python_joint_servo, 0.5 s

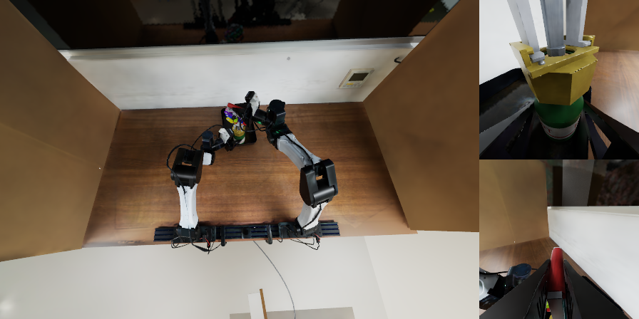R joints 18 113 83 28 -42 1, 503 30 313, 51 86 -2, 86 -51 -1, 19. L joints -10 135 67 53 49 14, 500 34 70, 49 -85 -18, -87 -50 -1, 66. Camera 28 26 910, 37 0 -93, -4 -100 -1
right.servo_j([0.307, 1.965, 1.447, 0.483, -0.732, 0.013])
right.gripper.move(0.019)
left.servo_j([-0.172, 2.363, 1.168, 0.922, 0.860, 0.244])
left.gripper.move(0.066)

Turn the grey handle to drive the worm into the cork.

right.servo_j([0.453, 1.833, 1.269, 0.532, -0.116, 0.029])
right.gripper.move(0.000)
left.gripper.move(0.025)
